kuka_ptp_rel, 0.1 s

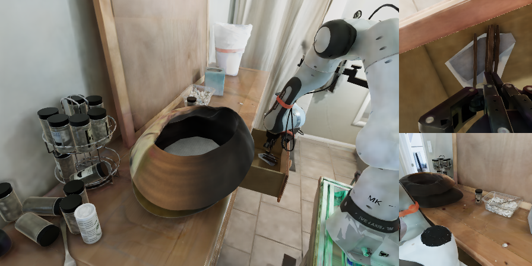R joints -52 46 -2 -119 -14 168 -28, 336 -457 86, -3 -9 -100, 20 98 -10, 4. Camera 240 594 789, 37 -76 -53, -88 -48 6

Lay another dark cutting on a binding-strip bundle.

PTP_REL {A1 0.11, A2 0.55, A3 -0.12, A4 0.36, A5 0.09, A6 0.15, A7 -0.02}
GRIP(0.3)
